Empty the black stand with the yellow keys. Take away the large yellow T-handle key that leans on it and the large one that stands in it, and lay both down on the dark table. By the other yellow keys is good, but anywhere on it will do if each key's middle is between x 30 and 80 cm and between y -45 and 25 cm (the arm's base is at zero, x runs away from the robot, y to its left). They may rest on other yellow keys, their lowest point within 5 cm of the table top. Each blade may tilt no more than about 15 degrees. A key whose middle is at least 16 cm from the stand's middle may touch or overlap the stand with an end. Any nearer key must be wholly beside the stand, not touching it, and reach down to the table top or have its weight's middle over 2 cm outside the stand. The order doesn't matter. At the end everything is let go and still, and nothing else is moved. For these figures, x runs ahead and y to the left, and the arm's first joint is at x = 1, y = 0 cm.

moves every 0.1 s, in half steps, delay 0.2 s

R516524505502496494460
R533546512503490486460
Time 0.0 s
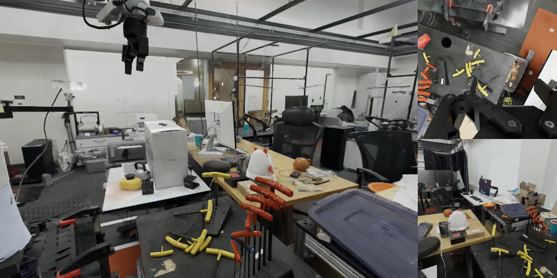C512 R437481429492599489431502573088e374413339

R549568515503484480460
R555580515503480476470
R557584515503480474479
R543564510503482480488
R542562508503482480500
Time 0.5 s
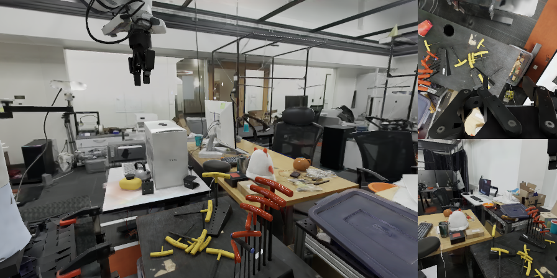C512 R445492433503600492428508569049e375413340

R549564509505482478500
R555570513505480476500
R542560508503482482500
R545562510505482484500
R551564511509482483500
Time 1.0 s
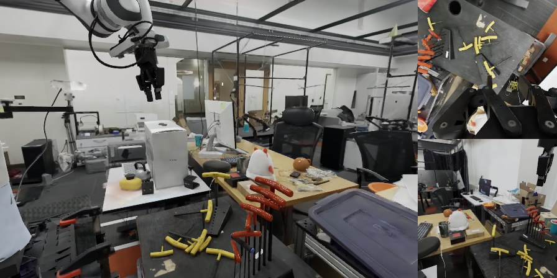C512 R453505436516599496423515562046e376412341

R559570513511482481500
R548558505507486486500
R548560505507484488500
R553562509511484487500
R559570513513482485500
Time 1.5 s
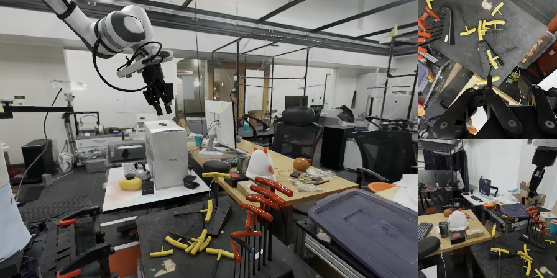C512 R461517439525597504420518557046e380412345

R548558507509484489500
R548560507511484489500
R553562513513484489500
R557570513515482489500
R546558508512484493500
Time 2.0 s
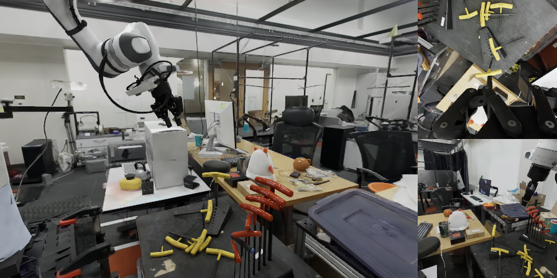C512 R470528442531594515417519552046e388413350

R547562512514484495500
R551564515518484493500
R557572517520482493500
R547560510516484495500
R549564511516484497500
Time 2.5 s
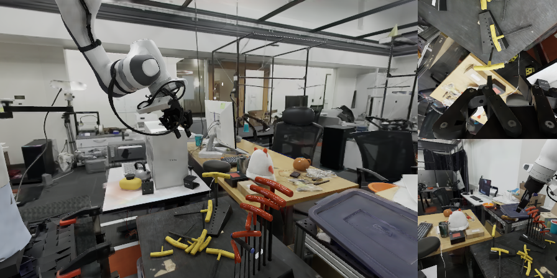C512 R479541445533590530413516546046e401416358

R551564517520484497500
R557570525524482497500
R549556523520486497500
R553560525522486501500
R556562531526484503500
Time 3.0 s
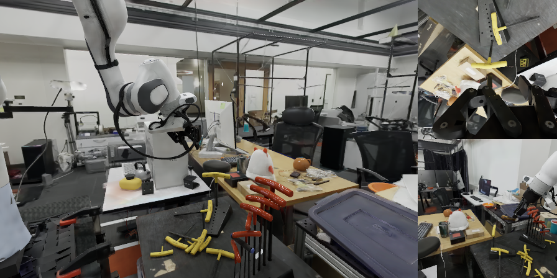C512 R486553447530585543409512540046e419423361

R560564533528482502500
R556556527524486501500
R550552529524486501500
R540542532522486501500
R536534530520488499500
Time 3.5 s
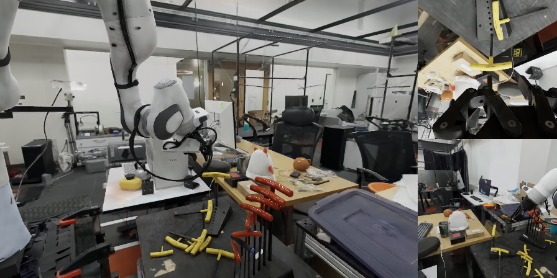C512 R494565449524580555406505535046e438435356

R535528524518490499500
R531522520516490497500
R527516519514492497500
R525514515512492497500
R521512513510492497500
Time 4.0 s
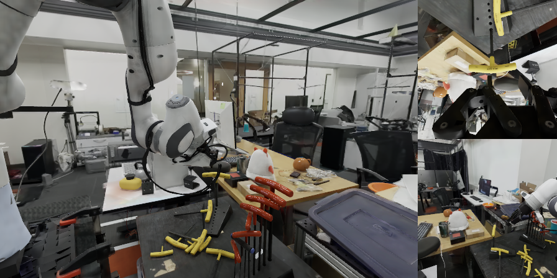C512 R498570452521575563405500531046e450447350

R521510513510492497500
R521512511508494498500
R516508507506494498500
R512504505504494498500
R508500504502496496500
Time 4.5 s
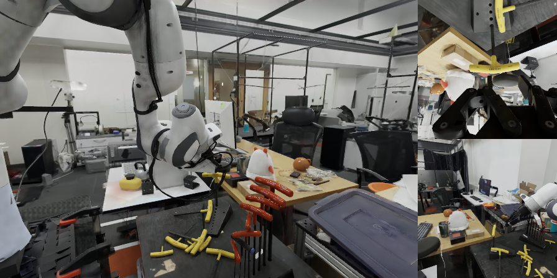C512 R500573453519572567404499529046e454453347

R508498502
R506498502
R506496502
R506498500
R504498500
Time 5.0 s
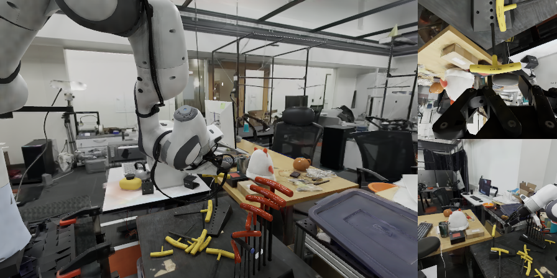C512 R501573454519571568404499528046e455455346

hold
hold
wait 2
R504522508500498502500
R509544518
R515568527500496502500
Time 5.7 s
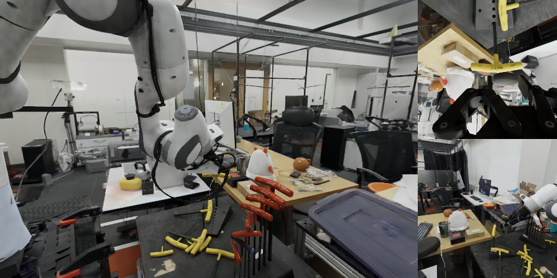C512 R501573454519571568404500527046e456457346

R520588537500494500500
R522596541500494500500
R525598549
R525596553500496500500
R525588553
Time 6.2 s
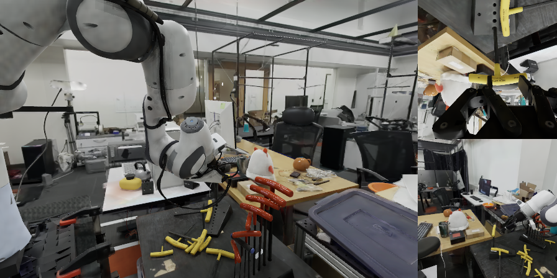C512 R503585459516571568403499524046e460467349

R520566541
R518556535
R516548531
R516542529
R513538525
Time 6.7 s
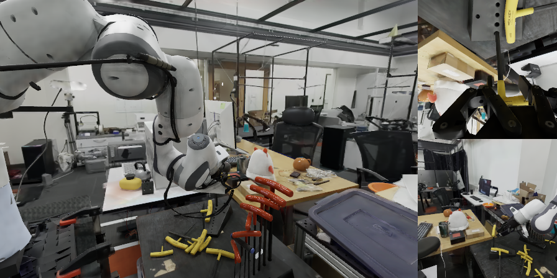C512 R506597467515570569403499523046e463481354

R511534521
R509532518
R507528514
R507528514
R505526514
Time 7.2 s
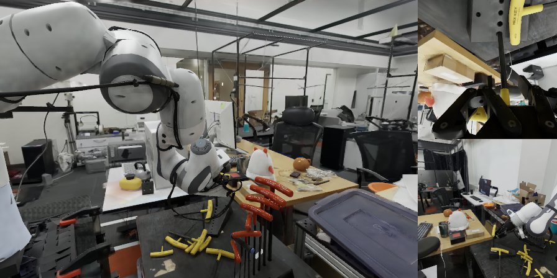C512 R507601471516570570403499523046e464486357

R505526512
R502520508
R502516504
R502514500
R502512500
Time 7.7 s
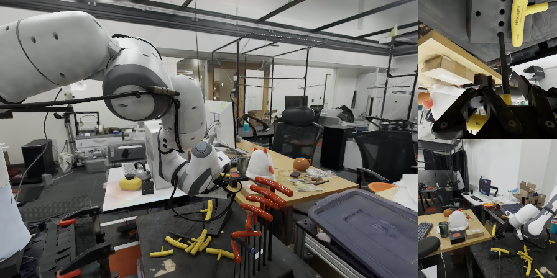C512 R508603473516570570403499523046e464489358

R500510500
R500508500
R500506500
hold
hold
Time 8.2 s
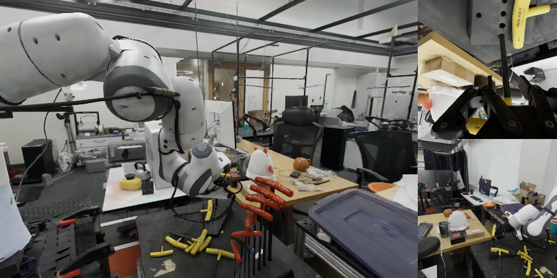C512 R508604473516571569402500522046e464489359

hold
R500500500500500500460
R500500500500500500460
R500500500500498500460
R500500500500500500466
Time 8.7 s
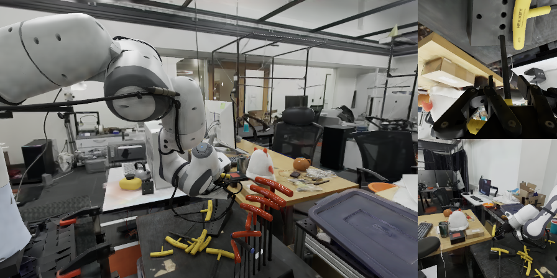C512 R508605473516571569403500523029e464489359

R500498500500500500475
R498498500502500500484
R498498500502500500491
R498498500502500500491
R498498500502500500491
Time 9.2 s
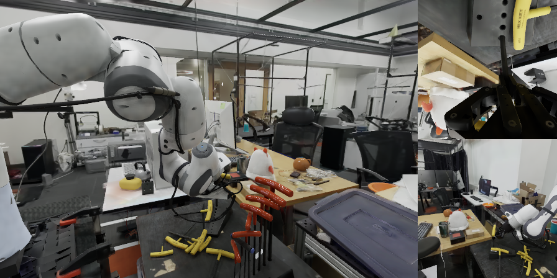C512 R508605473516571568403500523010e464489359

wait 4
R498488500
R498480500
R498464500
R498450500
R498434498
R498422496
R498412494
R496408492
R493410490
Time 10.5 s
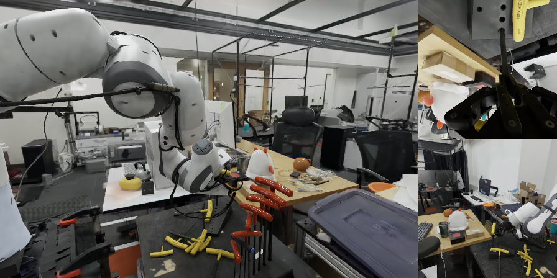C512 R509598474516569570403500522010e463485357

R493414488494500502491
R491438486492500504491
R491460482492502504491
R491476482492502504491
R491484484494502504491
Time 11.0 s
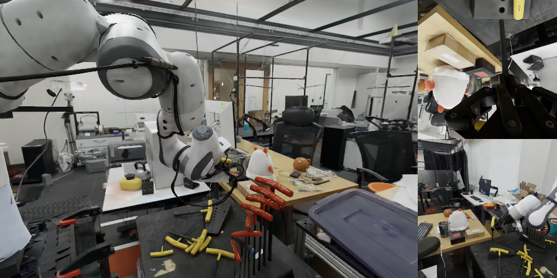C512 R509587475516569571402501521010e463478355

R493486486494504504491
R497486486494504504491
R499486488494502504491
R499488490494502502491
R500492492
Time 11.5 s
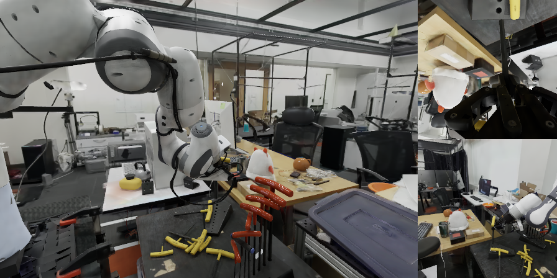C512 R508585473515570570402500522010e462475355

R498498496
hold
R500506502
R502506504
R502504506
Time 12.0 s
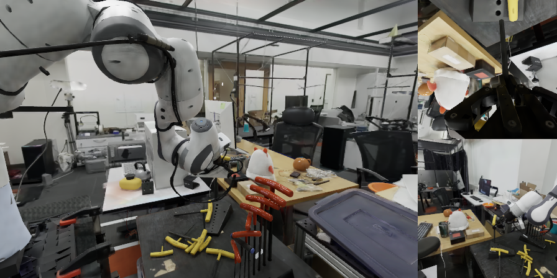C512 R508584472515571568403500522010e461472355

R502502508
R502502508
R504502506
R504502506
R506502504
R506502504
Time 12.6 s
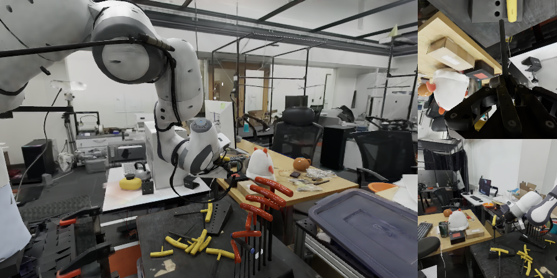C512 R508584472515572568403500522010e461472355

R504502504
R502502504
R486506497494498502491
R471510490484498507491
R447512477471496512491
R428510464459494514491
